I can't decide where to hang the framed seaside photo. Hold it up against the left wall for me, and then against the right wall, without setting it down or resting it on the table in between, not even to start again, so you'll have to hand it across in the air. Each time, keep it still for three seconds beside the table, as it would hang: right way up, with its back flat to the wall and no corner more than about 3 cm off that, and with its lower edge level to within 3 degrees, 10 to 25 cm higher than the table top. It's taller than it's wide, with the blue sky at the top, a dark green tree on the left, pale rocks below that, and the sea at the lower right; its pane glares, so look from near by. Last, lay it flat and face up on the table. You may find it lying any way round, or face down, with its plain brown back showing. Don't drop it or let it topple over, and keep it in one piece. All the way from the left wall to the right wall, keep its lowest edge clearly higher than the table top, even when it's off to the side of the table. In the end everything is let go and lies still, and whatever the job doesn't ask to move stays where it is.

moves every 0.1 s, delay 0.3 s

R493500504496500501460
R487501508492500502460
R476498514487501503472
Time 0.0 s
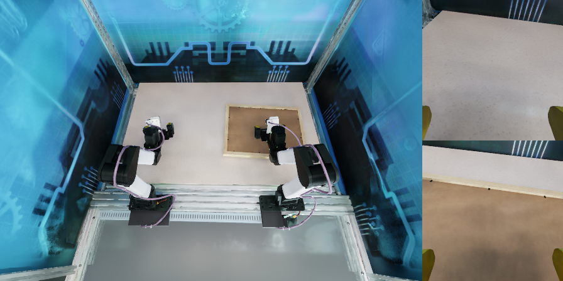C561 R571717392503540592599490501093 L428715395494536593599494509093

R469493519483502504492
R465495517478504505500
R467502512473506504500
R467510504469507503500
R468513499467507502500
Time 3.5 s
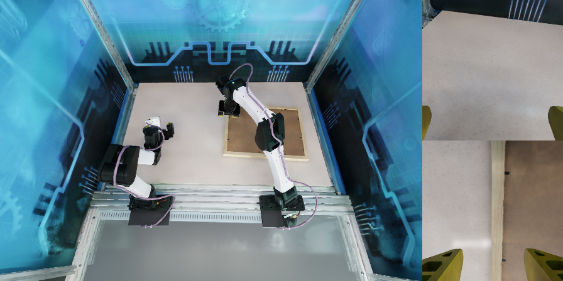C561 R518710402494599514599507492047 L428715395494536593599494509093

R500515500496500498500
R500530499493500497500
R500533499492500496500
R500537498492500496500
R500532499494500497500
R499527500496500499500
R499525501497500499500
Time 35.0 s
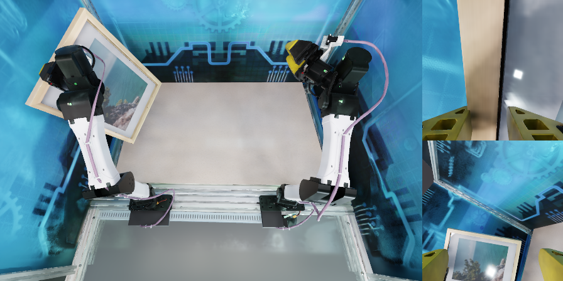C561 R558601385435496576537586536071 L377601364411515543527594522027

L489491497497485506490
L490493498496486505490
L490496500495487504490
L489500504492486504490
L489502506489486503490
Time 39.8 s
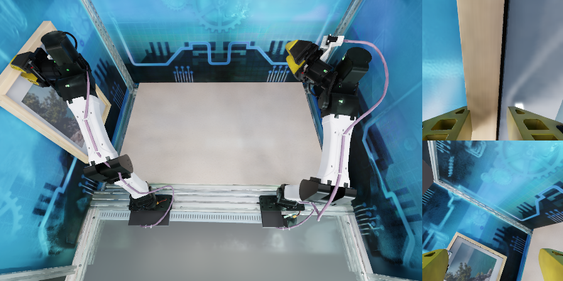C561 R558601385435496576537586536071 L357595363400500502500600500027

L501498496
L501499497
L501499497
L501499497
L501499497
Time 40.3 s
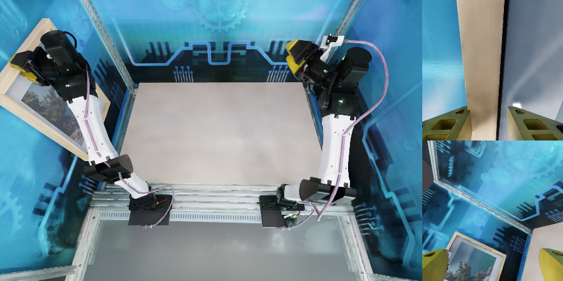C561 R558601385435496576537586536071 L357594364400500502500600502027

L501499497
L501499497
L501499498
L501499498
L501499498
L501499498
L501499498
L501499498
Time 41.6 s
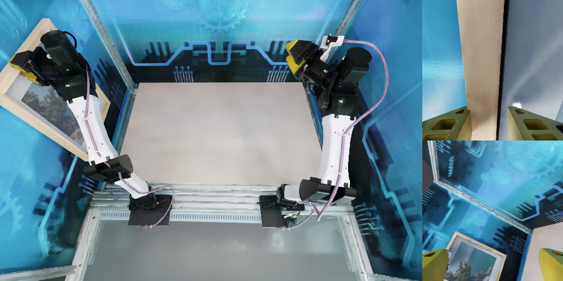C561 R558601385435496576537586536071 L357594364400500502500600501027

L500499498
hold
hold
hold
hold
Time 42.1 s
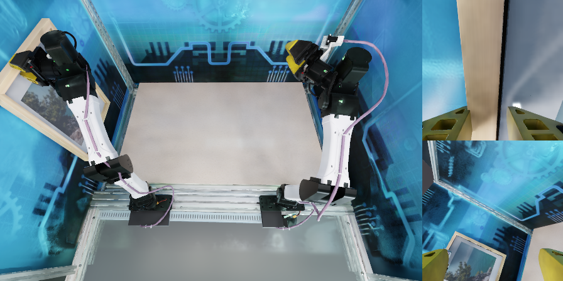C561 R558601385435496576537586536071 L357594363400499502499600502027

hold
hold
hold
hold
hold
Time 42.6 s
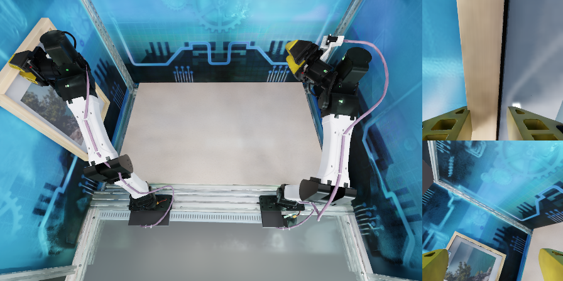C561 R558601385435496576537586536071 L357594363400499502499600502027

hold
hold
hold
hold
hold
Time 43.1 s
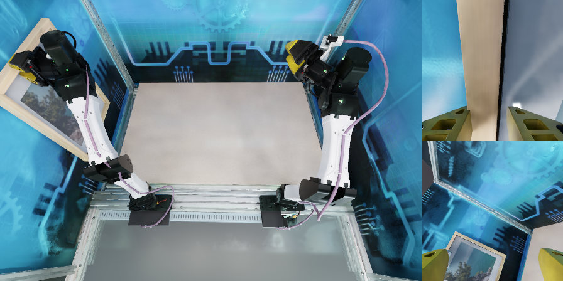C561 R558601385435496576537586536071 L357594363400499502500600502027

hold
hold
hold
hold
hold
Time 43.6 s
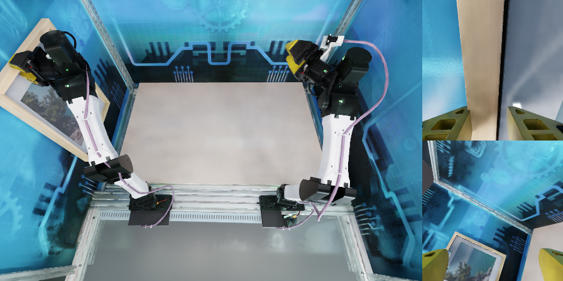C561 R558601385435496576537586536071 L357594363400500502500600502027

hold
hold
hold
hold
R498501500501501499484 L508498502500502500490
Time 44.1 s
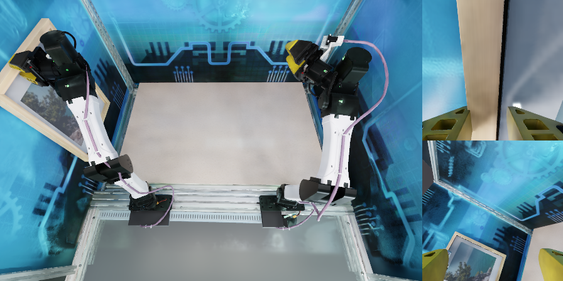C561 R558601385435496576537586536071 L357594363400500502500600502027

R496503499501502498484 L516497503500504500490
R494507497502505496491 L529494506500508500490
R490511496504507493500 L541491508501511500490
R493511498503507493500 L535493506501509500490
R494513499504509491500 L535494505500510500490
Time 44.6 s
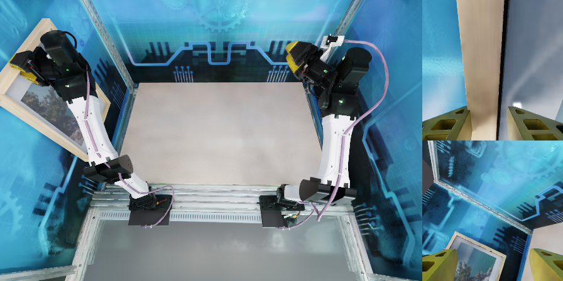C561 R558601385435496576537585536056 L358594363400500504500600501027

R495516501504511490500 L536496506499510500490
R492520500504512489500 L541498508497512500490
R497515502504510490500 L532500509497510500490
R498514501504511489500 L531501510497511500490
R497516501505513488500 L534501511496512500490
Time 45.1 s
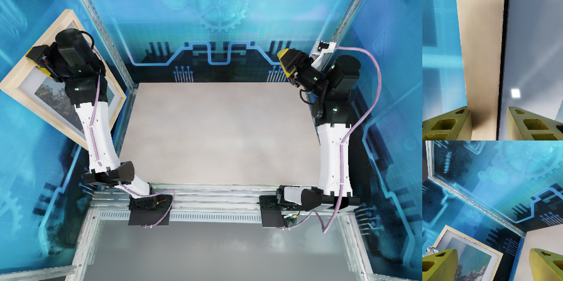C561 R552605381439498579546581537056 L376589366402498522500600505027

R493520499504512487500 L539501513496514500490
R494519497505514486500 L545500515496518500490
R497518498506515485500 L544500514497518501490
R498518499505515486500 L540501512497516501490
R500518500505515485500 L541502512497517501490
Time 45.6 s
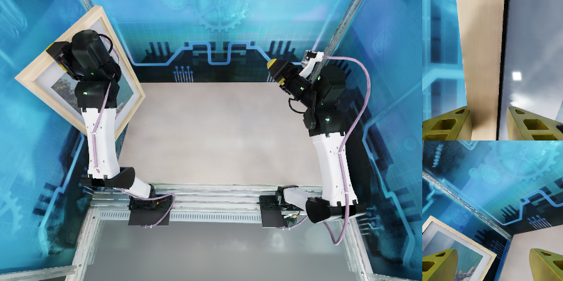C561 R547609379445500584556574537056 L389587369408499538500600505027

R500517499506516484500 L544503515496518502490
R500516499506515485500 L542505516495517502490
R500516498506515485500 L544504517495518502490
R501514498507516485500 L545503516496519502490
R501511498507515486500 L544504517496518502490
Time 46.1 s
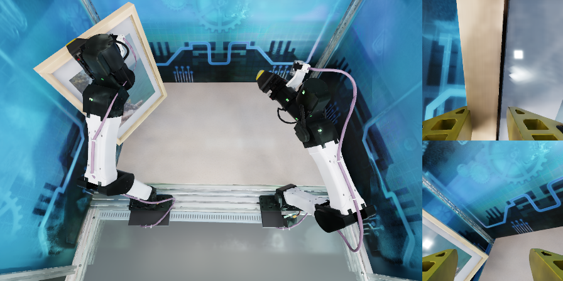C561 R542615375454503589570563534056 L405585371419498559502600506027

R502508497508515486500 L549507522496520503490
R503506496509515486500 L553508523495522503490
R502506495508514487500 L553508523495521504490
R502507495508515487500 L556508523496522504490
R502507494508516487500 L560509525496522504490
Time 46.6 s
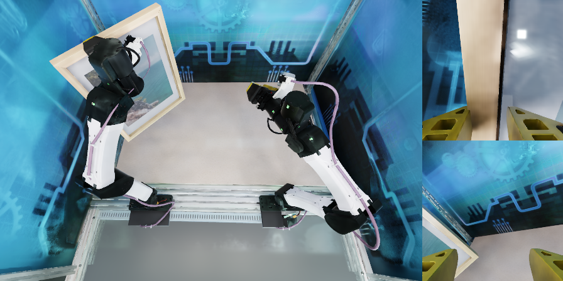C561 R537623371465507593583548528056 L419583371433498574503600506027

R502507494507515488500 L560510526496521504490
R503507493507515488500 L564510526496522504490
R503507492507516487500 L566511524496523505490
R502508491507515487500 L565511522496522505490
R502509490506515487500 L567511520497523504490
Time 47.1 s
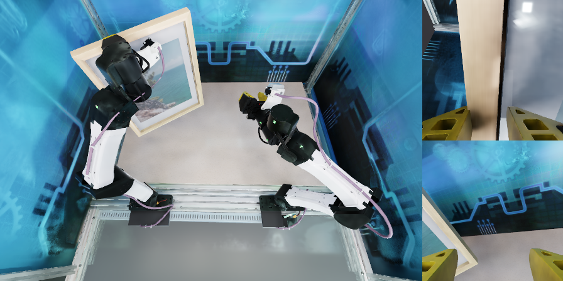C561 R533628367475506597592533522056 L433582372453497588504600505027

R502510490505515487500 L567510519497522504490
R501510489504515488500 L566510518497522504490
R502508494503512490500 L553510516498517504490
R501509496502512491500 L549511515498515503490
R501510496502510491500 L546511513498513503490
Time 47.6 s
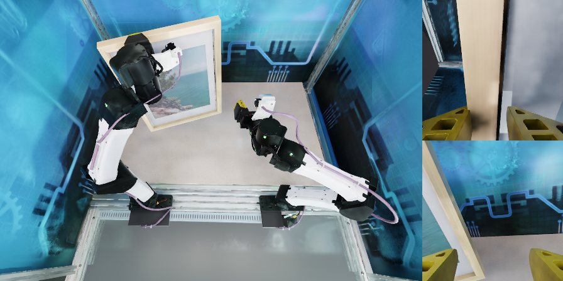C561 R530632362486503599597518513056 L451582375475497597504600504027

R497511494501509491500 L546510513498513503490
R497512495501508491500 L546510513498513503490
R498510496500507492500 L542510512499511503490
R498510497500506492500 L538510511499510502490
R498509497500505493500 L536509511499509502490
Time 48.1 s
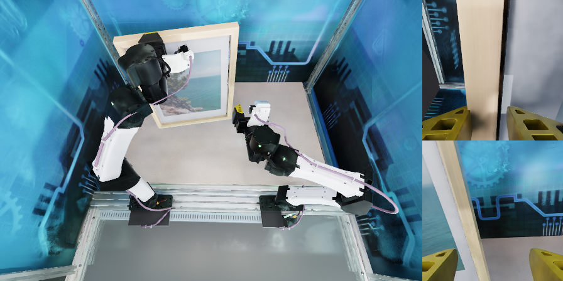C561 R530633359495500600599510505056 L460582376488498599503600503027

R497511497500505492500 L536510511499509502490
R496511497499505492500 L536509511499509502490
R495511497499504492500 L537509511499509502490
R496510498499504493500 L534509511499508502490
R497509499499503494500 L530509510499506502490
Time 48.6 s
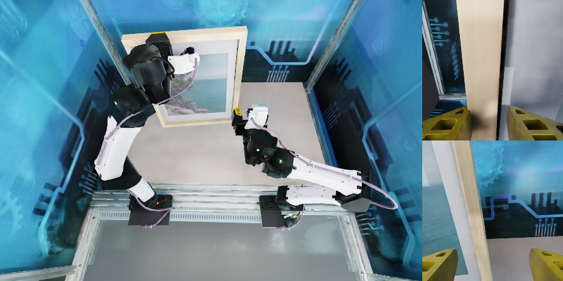C561 R530634357500499600600506500056 L466583376496498600502600502027

R497509500499502495500 L527508509499505502490
R496509501499502495500 L525508509499504501490
R496509500499502495500 L524508509499504501490
R496509500499502495500 L524508509499504502490
R496508500499501495500 L522507509499504501490
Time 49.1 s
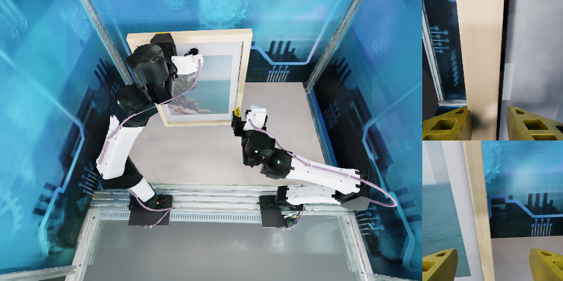C561 R530634356502499600600505498056 L468583376499498600502600502027

R498505500500500497500 L515504506500503500490
L506499502
L498494498502500498490
L496493497502499497490
L495494497502499498490
